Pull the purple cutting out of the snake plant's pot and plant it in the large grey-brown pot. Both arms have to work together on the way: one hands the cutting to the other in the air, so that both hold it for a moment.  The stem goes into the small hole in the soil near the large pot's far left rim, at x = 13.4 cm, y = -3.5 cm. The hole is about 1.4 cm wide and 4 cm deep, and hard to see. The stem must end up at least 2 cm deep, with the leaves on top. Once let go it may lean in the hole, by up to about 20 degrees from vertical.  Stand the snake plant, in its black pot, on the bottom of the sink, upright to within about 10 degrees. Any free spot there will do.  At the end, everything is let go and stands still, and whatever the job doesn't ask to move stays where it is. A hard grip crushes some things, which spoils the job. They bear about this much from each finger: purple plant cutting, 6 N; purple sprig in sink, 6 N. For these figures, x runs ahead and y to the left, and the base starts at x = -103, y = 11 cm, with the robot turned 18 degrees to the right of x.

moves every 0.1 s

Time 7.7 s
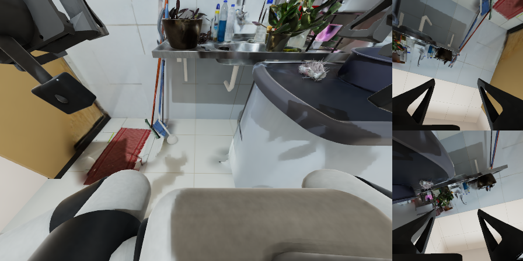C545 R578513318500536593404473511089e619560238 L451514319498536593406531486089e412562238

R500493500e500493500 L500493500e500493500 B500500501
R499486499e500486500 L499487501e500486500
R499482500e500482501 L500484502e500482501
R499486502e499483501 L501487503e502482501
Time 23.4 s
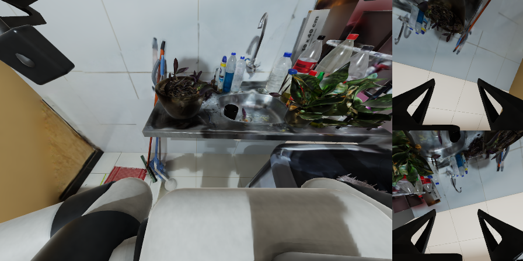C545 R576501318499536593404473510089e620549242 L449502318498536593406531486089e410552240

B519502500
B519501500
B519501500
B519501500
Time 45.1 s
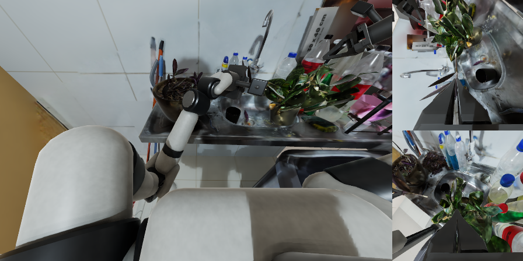C545 R622526375454572552586520548000e609510274 L551546356576537553483591462003e468591282

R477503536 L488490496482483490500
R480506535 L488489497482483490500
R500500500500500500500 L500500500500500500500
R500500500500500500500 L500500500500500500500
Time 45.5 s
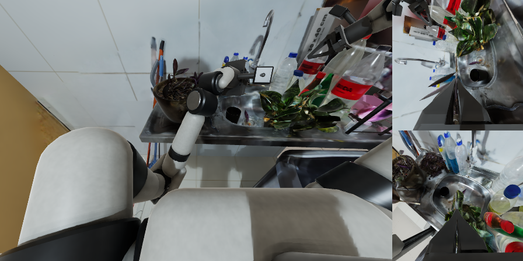C545 R618528383455573551586519548000e602510284 L548544355572540557494585448003e473592281

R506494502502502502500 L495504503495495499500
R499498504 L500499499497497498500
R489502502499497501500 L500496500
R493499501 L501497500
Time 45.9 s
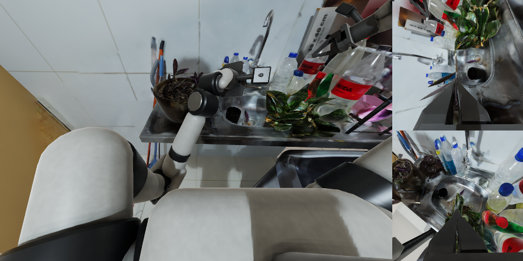C545 R620527383456572553587519546000e602511285 L548545355571542557496583444003e473592281

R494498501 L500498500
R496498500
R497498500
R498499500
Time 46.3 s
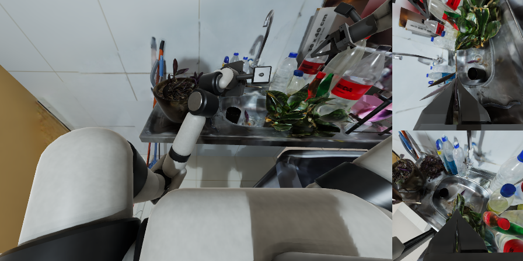C545 R619527383455572553586520546000e602511284 L548545355571541557496583444003e473592281

hold
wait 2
R501504496500501500540 L499499500499499499500
R503507492501502500540 L498498500497497498500
R510515482501505500531 L496496498493494497500
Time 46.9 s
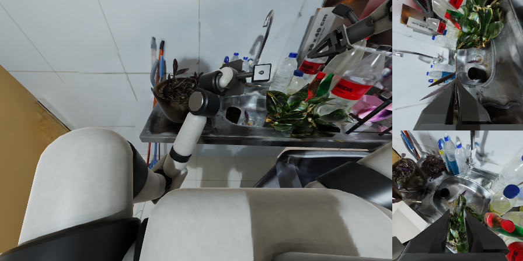C545 R618529382455572553586519547034e605511281 L547544356569542559501581441003e474592281

R517521474501507500510 L494494497490491495500
R515516480501506501500 L496493498494494496500
R515516480501506501500 L496492498494494496500e496490512
R513519477502506500500 L494493498490490495500e494485517
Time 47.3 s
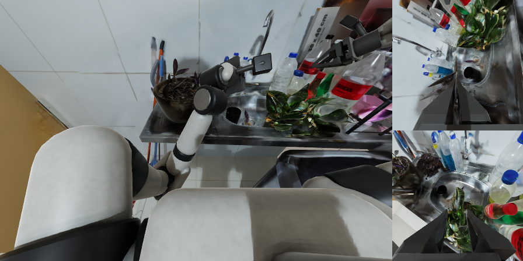C545 R622535373459570558589519541039e614517269 L545542355566544561515572432003e476590284

R510518480501505501500 L495493497493493498500
R515522484501506501500 L496494498494494498500
R512524486501505500500 L495496499493493496500
R508523487500504500500 L497495498494494497500e489482517
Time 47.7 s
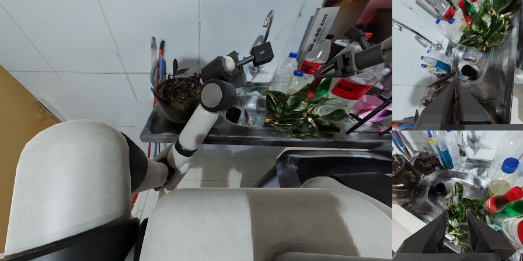C545 R625542367461569561591519537039e620526261 L542539354562547563526564428003e475585288

R510521490500505500500 L499497499496497499500e483481516
R507516492500504500500 L499499500499499501500
R504513493 L500502500498499501500
R504512494500502500500 L499503500e486488508
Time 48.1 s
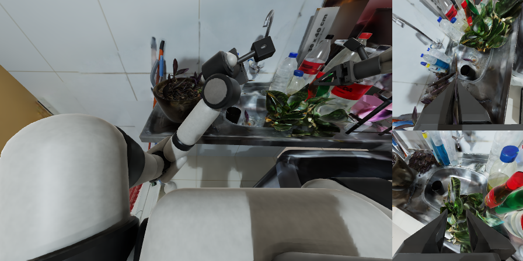C545 R627548365463569563592519533039e621530258 L542538354561548563529561426003e472581292

R504510495 L500502500499499501500e483486509
R503509496500502500500 L499501501
R503506497
R502505497
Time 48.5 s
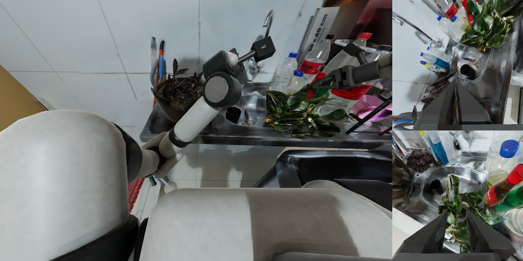C545 R628550364464569563593519532039e622533256 L542538354560548564530561426003e468577294

R503506497501502500500 Le489491505
R504508496 Le487489505
R503506497 L498500501
R502503499
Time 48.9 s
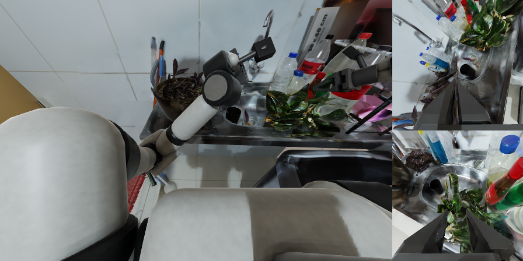C545 R628552363465568564593520531039e622534255 L542539354560549563529561426003e466575295

hold
hold
hold
hold
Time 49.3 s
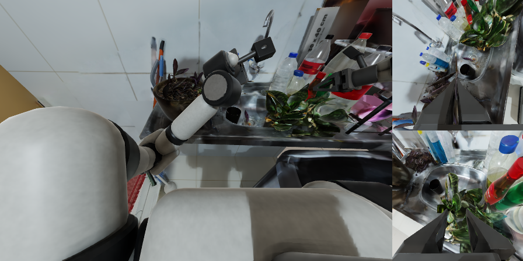C545 R628552363465568564593519530039e622534255 L542539354560549564529561426003e465575296

hold
hold
hold
hold
R500503502
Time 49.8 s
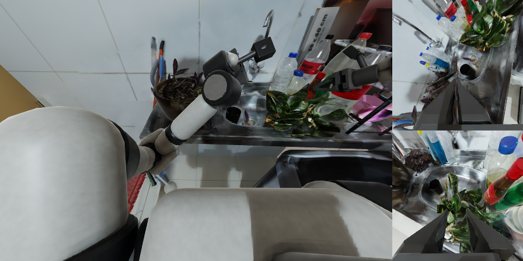C545 R628552363465568564593519530039e622534255 L542539354560549563529561426003e465575296

R501505504500501501500
R500510510499502502500
R500515514
R500512510
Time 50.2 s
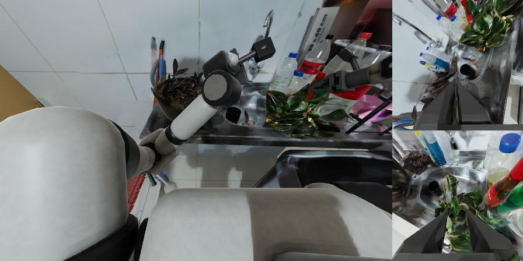C545 R628556366465568565593521529039e622534257 L542539354560549563529561426003e465575296

R498510508
R498508509500501501500
R497511509
R499508505
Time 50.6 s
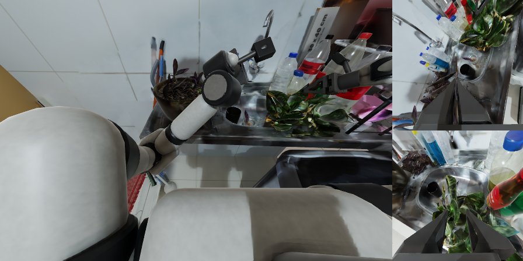C545 R627558369465567565593522529039e621533259 L542539354560549563529561426003e465575296

R500506504e500493502
R499505505e500493503
R496501506
R496498507
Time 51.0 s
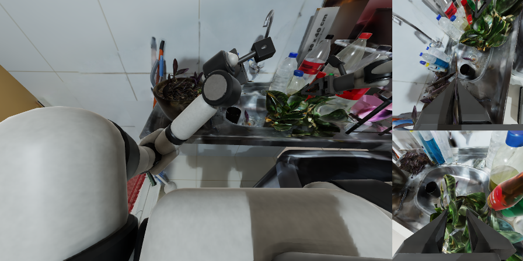C545 R626561371465567565593522528039e621532259 L542539354560549563529561426003e465575296

R498503504
R500504503
R500504503
R500504503
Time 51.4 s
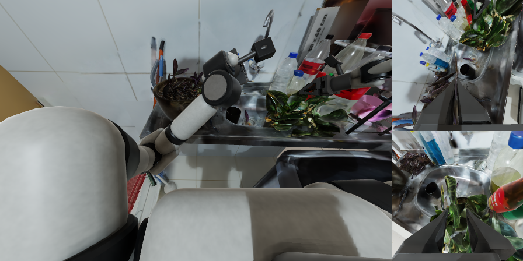C545 R625561372465567565593522529039e621531260 L542539354560549563529561426003e465575296

R501503501
R502502501
R502501500
R502501500
R502501500
R502502500
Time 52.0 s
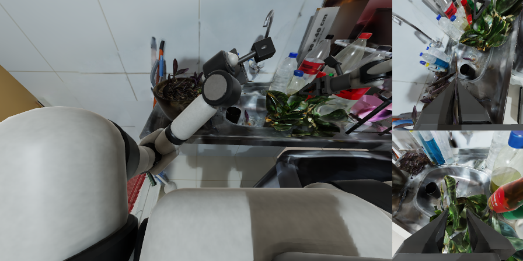C545 R626561372465567565593522528039e621531260 L542539354560549563529561426003e465575296

hold
hold
R500501500500500500461
R500501500500500500461
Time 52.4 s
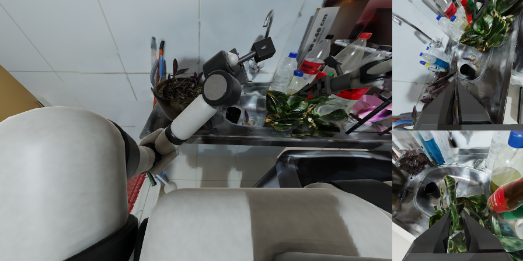C545 R626562372465568565593522528018e621531261 L542539354560549563529561426003e465575296

R500501500500500500476
R500501500500500500489
R500500500500500500490
R500500500500500500490
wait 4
R499499500
R499498501
R497495501
